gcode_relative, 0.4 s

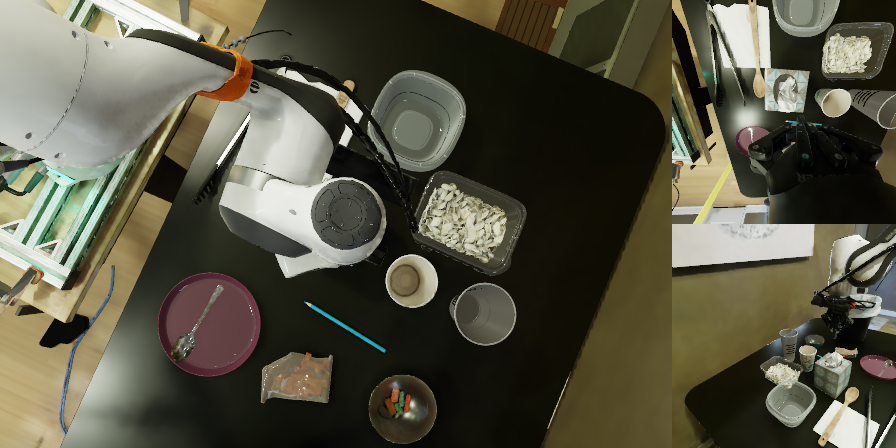R 479 43 240, 1 -2 -100, 100 4 1, 0. Camera 497 -5 1216, -4 7 -100, 89 46 0

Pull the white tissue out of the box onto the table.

G91 G1 X-11.4 Y-0.9 Z-36.9 A0.4 B0.3 C-7.2 S53.4
